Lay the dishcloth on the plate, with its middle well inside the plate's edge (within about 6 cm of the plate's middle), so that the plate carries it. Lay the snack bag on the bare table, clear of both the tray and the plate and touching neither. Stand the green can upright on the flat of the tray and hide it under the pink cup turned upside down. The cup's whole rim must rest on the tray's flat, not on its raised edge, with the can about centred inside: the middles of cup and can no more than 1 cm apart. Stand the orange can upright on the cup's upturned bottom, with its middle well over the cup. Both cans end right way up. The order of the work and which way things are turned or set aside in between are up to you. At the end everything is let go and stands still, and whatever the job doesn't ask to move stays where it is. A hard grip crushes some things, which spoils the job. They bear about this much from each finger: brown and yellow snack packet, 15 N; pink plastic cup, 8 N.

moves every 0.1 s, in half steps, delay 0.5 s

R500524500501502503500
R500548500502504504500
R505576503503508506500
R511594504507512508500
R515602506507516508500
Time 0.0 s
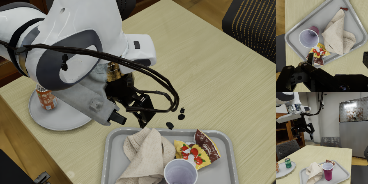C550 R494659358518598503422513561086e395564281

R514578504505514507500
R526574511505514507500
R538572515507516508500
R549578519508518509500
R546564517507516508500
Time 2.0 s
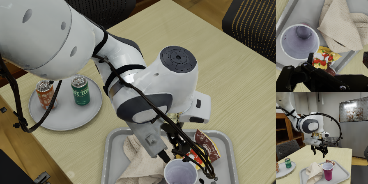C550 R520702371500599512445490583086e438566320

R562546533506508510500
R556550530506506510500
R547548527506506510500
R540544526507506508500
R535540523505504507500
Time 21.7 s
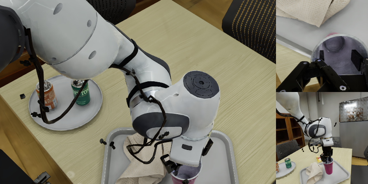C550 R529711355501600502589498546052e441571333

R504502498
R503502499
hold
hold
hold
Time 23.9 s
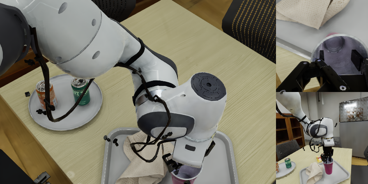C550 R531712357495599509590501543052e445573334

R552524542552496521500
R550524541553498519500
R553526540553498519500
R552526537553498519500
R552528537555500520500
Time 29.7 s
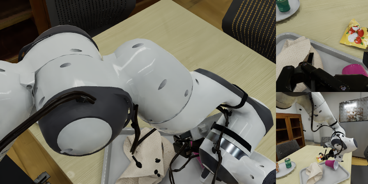C550 R532717391463558572589501545086e473593328

R417486519472500484500
R413488523469500482500
R425486514474500485500
R423486518474498485500
R422486515473498482500
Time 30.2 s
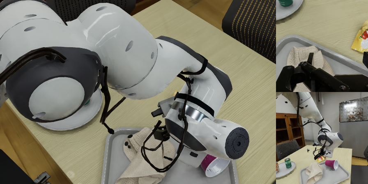C550 R519717399468571563589501545086e462584333

R419488520472500481500
R430486513475498483500
R428484516475498483500
R430484517475498483500
R425484521473500482500
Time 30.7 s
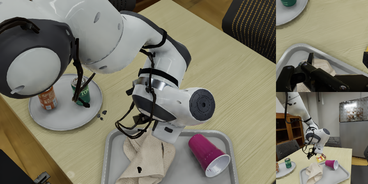C550 R506717407473581551590502544086e451578337

R438486515480498483500
R435486520480498483500
R435486520478498482500
R430484524476498481500
R443484518481498484500
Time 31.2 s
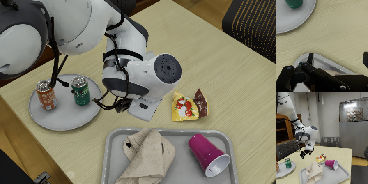C550 R493717415479590537590503544086e442575341

R441484521484500484500
R444484521481500484500
R438484527480498483500
R449484524485498486500
R445484531486498487500
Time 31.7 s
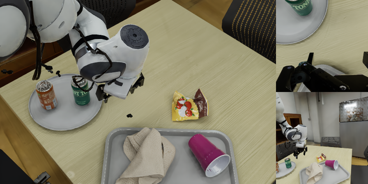C550 R479717424485596524589503545086e434574344

R446488533484498488500
R441490538482496487500
R453494533485496489500
R458498533487496490500
R465500528488496493500
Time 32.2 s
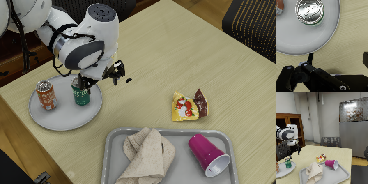C550 R467716431492599514590501544086e426574348

R472500525488496493500
R477500524491496492500
R482500519491496492500
R489500515492496493500
R494502510494496494500
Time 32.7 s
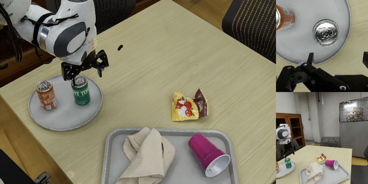C550 R455715438496600505590501544086e420576351

R496504507496496495500
R497506505498496496500
R495506504498496496500
R494506506
R494504506
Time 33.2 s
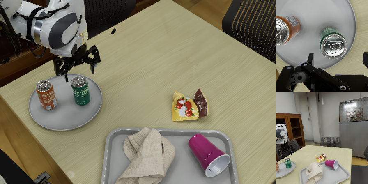C550 R450715442498600501590501543086e417578354

R497500505
hold
R502496501
R503496499
R501496498
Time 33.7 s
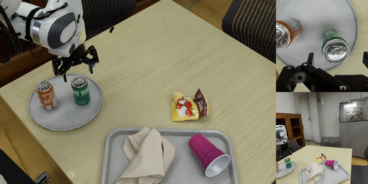C550 R448717443499600500590501543086e416579356

R501496498
R501496498
R503496499
R504496498
R502498497
hold
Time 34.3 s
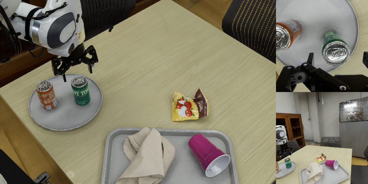C550 R448717444499600500590500544086e416579356

hold
hold
hold
hold
R501514494
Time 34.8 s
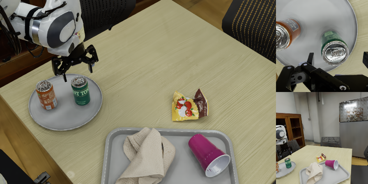C550 R448717443500600500589500545086e416580357

R506530490
R505530491
R506540494
R506542501
R507544504
R505542507
R504536509506500501500
R502532513506500501500
R499530513507500504500
R498530515507500504500
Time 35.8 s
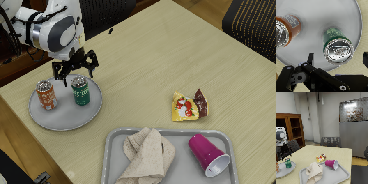C550 R449722441501600497589501545086e416581358

R498532515507500504500
R499526518508498502500
R499520518508498502500
R499516518507498504500
R499512518507500504500
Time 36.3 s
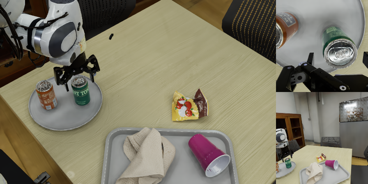C550 R449726440501600497590500544086e416583360

R499512518507500504500
R499512518507500504500
R501512514505498503500
R502510508
R501506505
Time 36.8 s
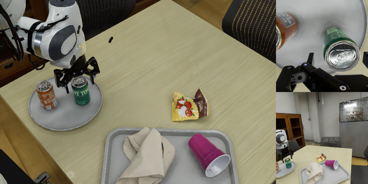C550 R449728440502600497590500545086e416584361

hold
hold
hold
hold
hold
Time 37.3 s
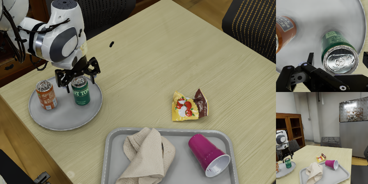C550 R449730442500600500589500545086e417585362

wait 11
R499498497500502500460
R499496497500502500460
R499496497500502500460
R499496497500502500460
R499494497500502500460
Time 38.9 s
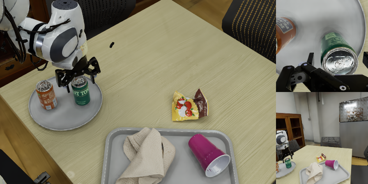C550 R449730442500600500589500545086e417585362

R499494497500500500460
R499472497500500500460
R499448497500500500460
R501406494500504500490
R503370490
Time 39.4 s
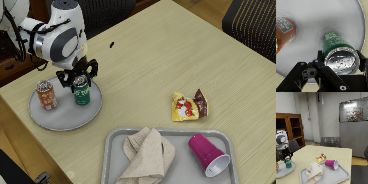C550 R449730442500600500589500545058e417585362

R521352468498508499490
R537348448498512499490
R553384429498512499490
R562422418497512501490
R564452417496510500490
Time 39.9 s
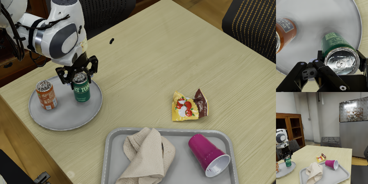C550 R450722443500600501590500544058e417581358

R545474438497506498490
R548482442497506498490
R552486442497504498490
R565486436499506497490
R557486450
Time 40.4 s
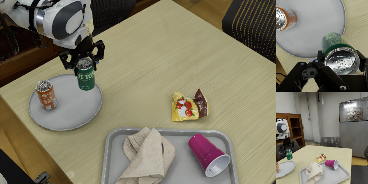C550 R459702434499600501593500537058e418571344

R561484447502504497490
R565484448502504497490
R573484443502504497490
R560484456
R562484453503502495490
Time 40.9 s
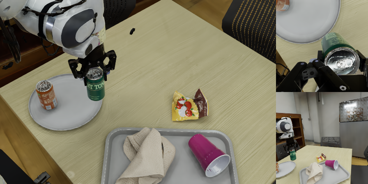C550 R468702422499600499595502531058e421568339

R566484450503504495490
R573486443503504495490
R561486455503502495490
R565484452503502495490
R568484451503504495490
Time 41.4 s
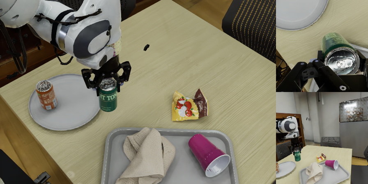C550 R478701412498600498597503526058e424567335

R576484445503506495490
R563484456503502495490
R567484453503502495490
R568484451503504495490
R576484445503506495490
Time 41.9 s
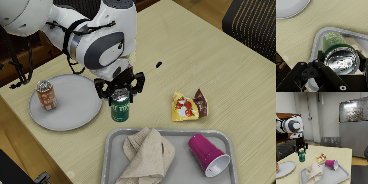C550 R488702402498600499598503520058e427566331

R565484457503504495490
R567484453503504495490
R568486451503504495490
R576486445503504495490
R565486457503502495490
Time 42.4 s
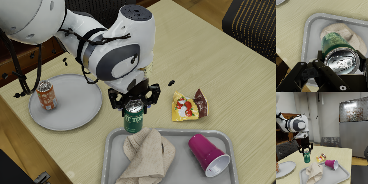C550 R498702391498600499599503514058e429565329

R567486456503504495490
R573488454503504495490
R580488449503506495490
R571488461502504497490
R579492460500504496490
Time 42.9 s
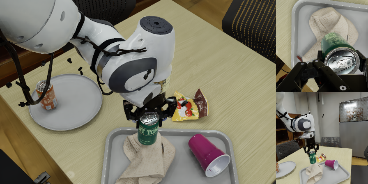C550 R509701380498600499600502509058e432565327

R582496458500504496490
R592500449498506496490
R579500460
R577516459498502496490
R576532461498502496490
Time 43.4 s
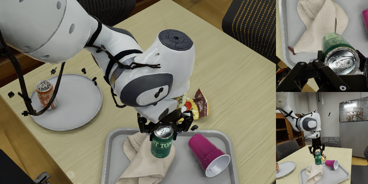C550 R517700370498600500600502504058e434566325

R581546457497504498490
R572538468
R563554479498502496490
R555568493
R550578497499500495490
